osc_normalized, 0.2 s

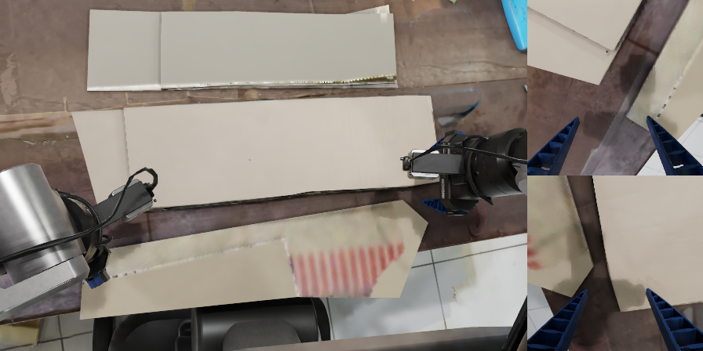R 263 -284 47, 1 6 -100, 100 -8 1, 74. L 183 289 46, 5 -7 -100, -85 -53 -1, 84. Camera 159 202 845, 14 -23 -96, -4 -97 23

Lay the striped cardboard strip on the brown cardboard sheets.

[-0.058, -0.004, 0.000, 0.001, 0.008, 0.034, -0.42, -0.072, 0.002, 0.000, 0.000, 0.000, 0.000, -0.65]
